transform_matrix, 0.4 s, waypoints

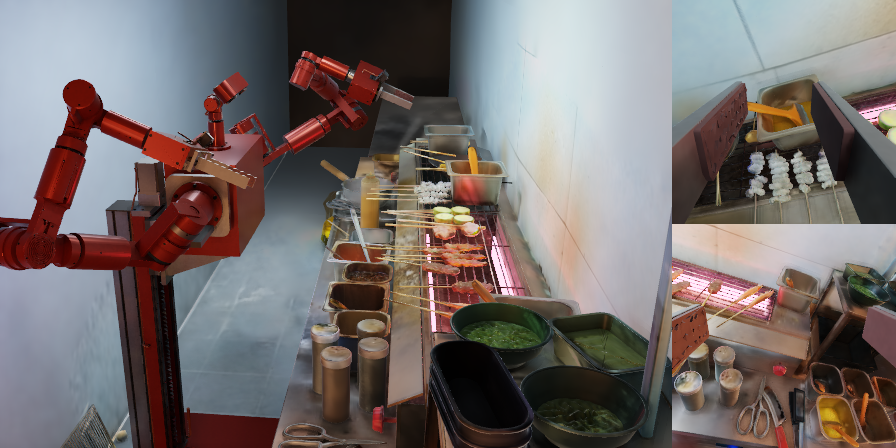R 182 -484 531, 93 -1 -38, 10 -96 27, 94. L 462 349 526, 92 1 -39, -9 -97 -24, 38. Camera 477 -1712 904, -10 93 -34, 99 11 0
right matrix: 0.365 0.098 0.926 0.182 0.288 -0.958 -0.013 -0.484 0.885 0.271 -0.378 0.531; gripper: 0.094
left matrix: 0.380 -0.086 0.921 0.462 -0.255 -0.967 0.015 0.349 0.889 -0.241 -0.390 0.526; gripper: 0.038

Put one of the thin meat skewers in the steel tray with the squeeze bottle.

right matrix: 0.366 0.096 0.926 0.182 0.289 -0.957 -0.015 -0.484 0.885 0.273 -0.378 0.531
left matrix: 0.527 -0.053 0.848 0.476 -0.096 -0.995 -0.003 0.203 0.844 -0.079 -0.530 0.456; gripper: 0.033
